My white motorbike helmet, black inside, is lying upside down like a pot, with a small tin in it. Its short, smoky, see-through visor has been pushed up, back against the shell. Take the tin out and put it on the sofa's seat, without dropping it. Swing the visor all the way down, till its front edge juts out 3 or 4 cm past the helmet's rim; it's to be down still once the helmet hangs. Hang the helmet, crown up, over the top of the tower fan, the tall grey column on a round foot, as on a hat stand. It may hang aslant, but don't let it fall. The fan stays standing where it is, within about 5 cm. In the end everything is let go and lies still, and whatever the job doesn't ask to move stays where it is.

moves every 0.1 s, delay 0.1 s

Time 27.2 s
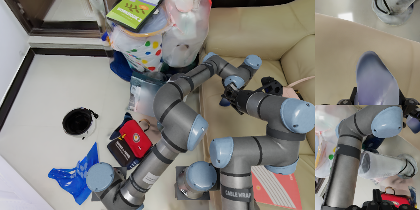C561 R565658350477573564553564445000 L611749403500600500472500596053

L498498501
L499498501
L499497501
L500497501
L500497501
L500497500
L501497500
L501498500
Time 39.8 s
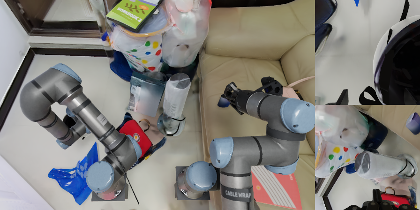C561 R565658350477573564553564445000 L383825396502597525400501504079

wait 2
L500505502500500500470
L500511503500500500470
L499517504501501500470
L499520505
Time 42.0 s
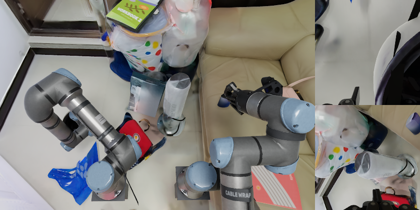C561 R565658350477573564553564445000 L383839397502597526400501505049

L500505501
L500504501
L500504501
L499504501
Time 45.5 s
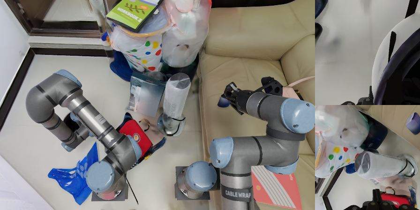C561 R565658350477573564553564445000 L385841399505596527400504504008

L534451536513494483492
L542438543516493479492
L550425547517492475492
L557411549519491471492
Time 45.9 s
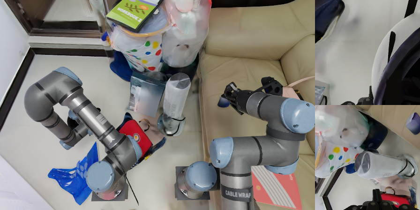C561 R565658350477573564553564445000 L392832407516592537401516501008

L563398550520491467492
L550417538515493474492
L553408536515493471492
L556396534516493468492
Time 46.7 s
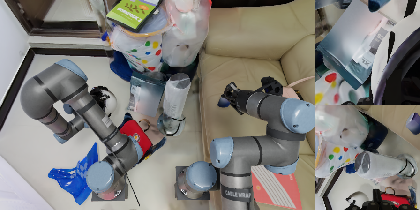C561 R565658350477573564553564445000 L420786425550560562423564500008

L543400512511497470492
L545385508512498466492
L546375502512499462492
L536398500510499470492
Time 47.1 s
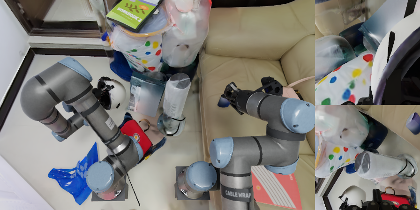C561 R565658350477573564553564445000 L431760429562538569444583505008

L537385495511500466492
L536377489511501463492
L528401490509501470492
L527391484509502467492
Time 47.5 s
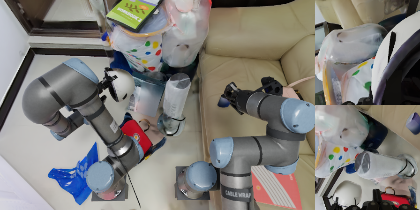C561 R565658350477573564553564445000 L442729428570509571474596513008

L525387478510504465492
L523379471510505462492
L520377466511506460492
L516381461511507461492
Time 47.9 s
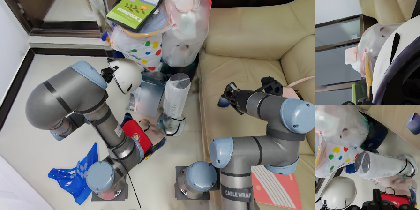C561 R565658350477573564553564445000 L447706424571487570499598520008

L511391460510508463492
L507403460510508467492
L503417462509508471492
L501432466508507476492
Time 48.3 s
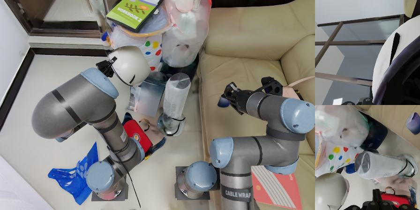C561 R565658350477573564553564445000 L450679415566460563530592527008

L500447472506506481492
L499462479504504486492
L499476486503503491492
L500485491502501495492
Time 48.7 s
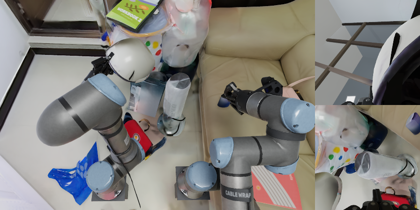C561 R565658350477573564553564445000 L450665408561445557548583529008

L500492495501501497492
L500495497
L500497498
L500498498
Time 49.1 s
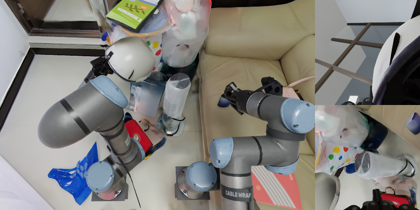C561 R565658350477573564553564445000 L450663407560443557550582529008

L500498499
hold
hold
hold
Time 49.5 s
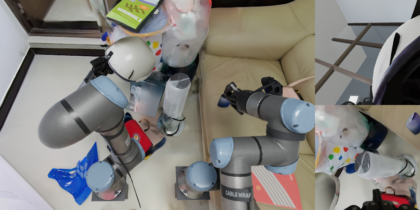C561 R565658350477573564553564445000 L450663406560443556550581529008

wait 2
L502499503501502499492
L509496510501508495492
L520493522502518488492
L534494536501530481492
L552499548501542474492
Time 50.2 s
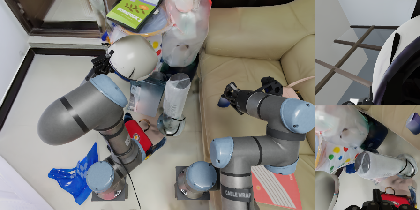C561 R565658350477573564553564445000 L452662409561440552555579527008

L571509557499551468492
L591524560498558465492
L608541557495561464492
L588538542496548472492
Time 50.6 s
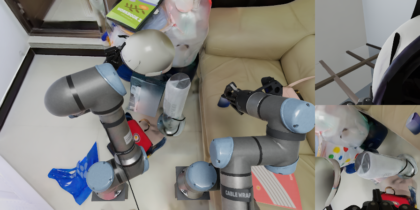C561 R565658350477573564553564445000 L467662421560425528579562500008

L594548532494547474492
L593553522494544477492
L590555515494540479492
L575548509495533483492
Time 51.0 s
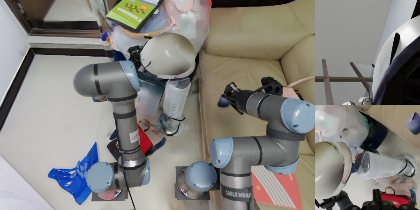C561 R565658350477573564553564445000 L493674431546411507583540460008

L553535505496522488492
L532523502497514493492
L517513501498507497492
L508507501499504499492
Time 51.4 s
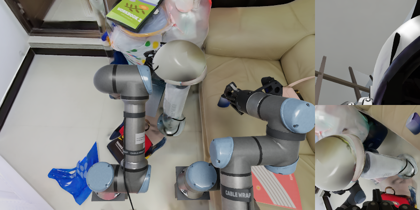C561 R565658350477573564553564445000 L504682432538408502577531445008

L504504500
L502503500
L501502500
hold
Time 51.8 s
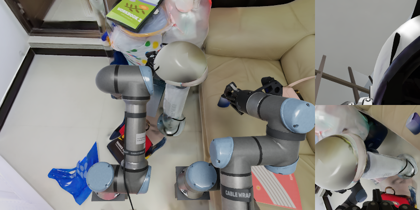C561 R565658350477573564553564445000 L506683432538407502576530443008

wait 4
L500511503499500499492
L499540508496501496492
L498579513491503493492
L498619513487504490492
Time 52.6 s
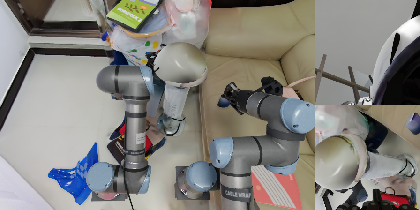C561 R565658350477573564553564445000 L506686433537407503576529442008

L498604509488504492492
L498620503487504491492
L497619496487504491492
L497605493489504492492
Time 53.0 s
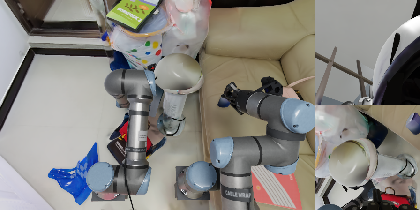C561 R565658350477573564553564445000 L505713435531405511576517437008

L498577493492503494492
L499548495495502496492
L499526497497501498492
L500512498
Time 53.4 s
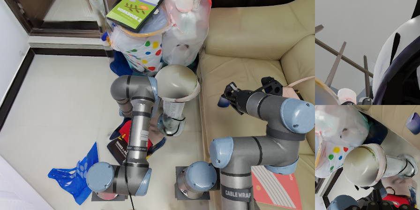C561 R565658350477573564553564445000 L505733434526405518575508434008

L500506499
L500502499
hold
hold
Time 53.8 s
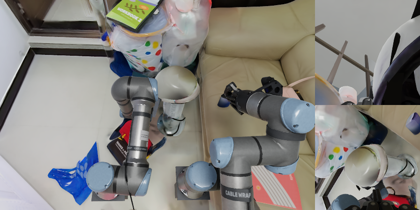C561 R565658350477573564553564445000 L505736434525405519575507434008

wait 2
L500501501
L500503502
L500505502501500499492
L501506503
L501506503
L501506502
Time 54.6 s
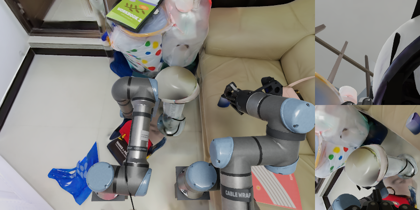C561 R565658350477573564553564445000 L505736434525405518575507434008

L500505502
L500505502500500499492
L500504502
L500504502
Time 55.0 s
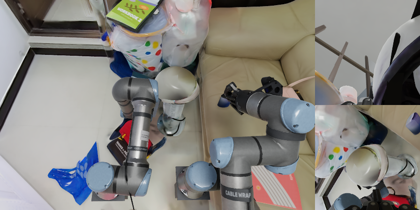C561 R565658350477573564553564445000 L505738434524405518575507434008

L500504502
L500504502
L500504502500499499492
L501504502
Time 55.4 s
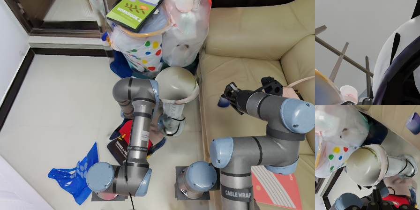C561 R565658350477573564553564445000 L505739435524405518575506434008

L501505502
L501505503
L500505503
L500504502
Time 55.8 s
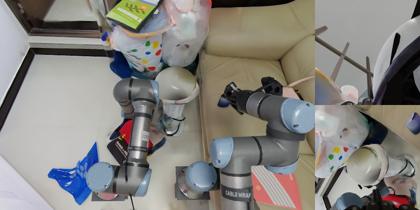C561 R565658350477573564553564445000 L505740435523404518575506434008

L500503502
L500502501
hold
hold
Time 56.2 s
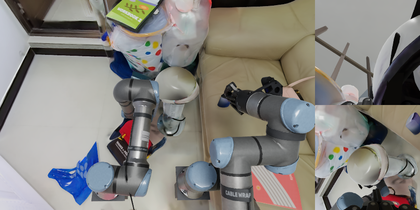C561 R565658350477573564553564445000 L505740435523404518575506434008

hold
R499501503499501501500
R497504511498503505500
R493510524496506510500
R489518539493510516500
R486528553491514522500
R484538564488518527500
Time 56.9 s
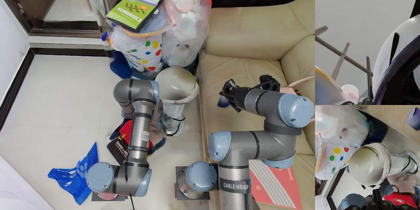C561 R563661356474573563544567440000 L505740435523404518575505434008

R484549572485522532500
R484560575482524536500
R486570574480527539500
R488578569478528542500
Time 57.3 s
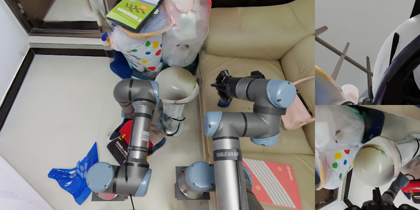C561 R559673374465573559513566426000 L505740435523404518575506434008

R491584561476529543500
R494587551475529543500
R496587540475528542500
R498584529475526540500
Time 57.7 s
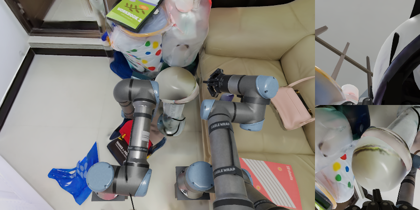C561 R557693389453569555472548417000 L505740435523404518575506434008

R498578519476524537500
R499570510478522534500
R499560504480519529500
R499548500484515524500
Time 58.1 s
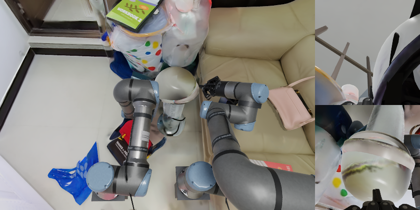C561 R556709393444564553448522418000 L505741435523404518575506434008

R499535498488511518500
R500522498492507511500
R500513498496504507500
R500506499498502503500
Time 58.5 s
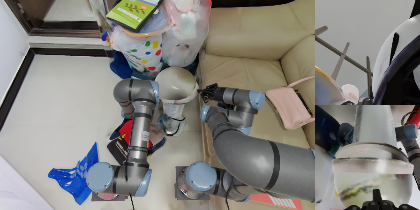C561 R556719393439560552437503422000 L505741435523404518575506434008

R500503499
hold
hold
hold
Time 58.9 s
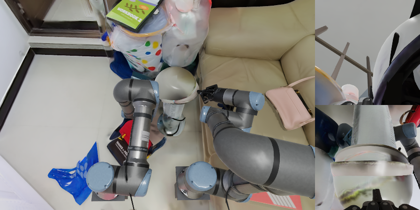C561 R556720393439560552436502423000 L505740435523404518575506434008

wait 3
R499506501
R497511503
R496514503
R495518504
R495520504
R495522505
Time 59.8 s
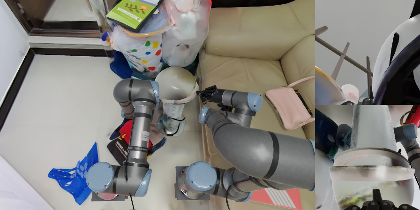C561 R555723394439560552436502423000 L505740435523404518575506434008

R494523505
R495521505
R496522503
R498522501
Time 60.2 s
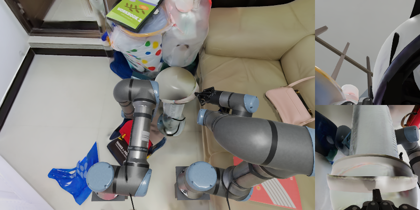C561 R554729395439560552436502423000 L505740435523404518575506434008

R500523500
R501524499
R501522499
R501521499
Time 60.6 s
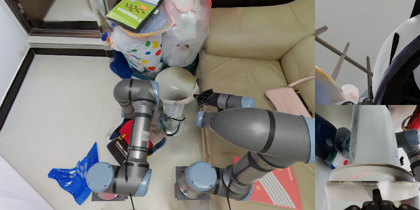C561 R554733395439560552436502423000 L505740435523404518575505434008

R501520499
R501518500
R501517500
R501516500
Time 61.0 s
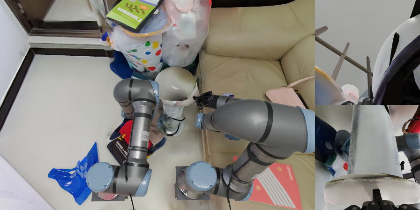C561 R554738395439560552436502423000 L505740435523404518575505434008

R500514500
R500513500
R500511500
R500509500
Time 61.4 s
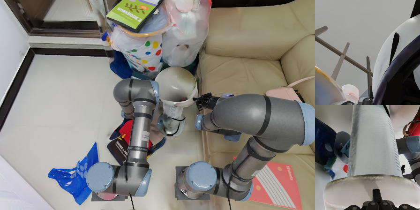C561 R554742395439560552436502423000 L505740435523404518575505434008

R500508500
R499507500
R499507500
R499506501
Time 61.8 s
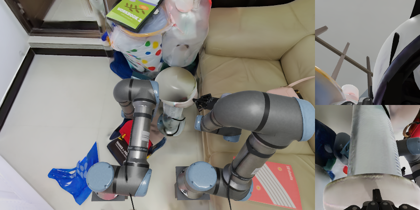C561 R554744395439560552436502423000 L505740435523404518575505434008

R499506501
R499505501
R499505501
R499504501
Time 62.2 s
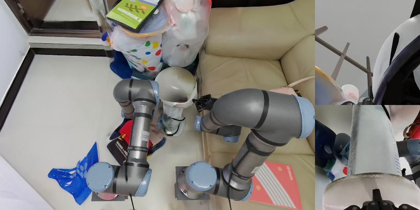C561 R554745395439560552436502423000 L505740435523404518575506434008

R499504501
R499504501
R499504501
R499503501
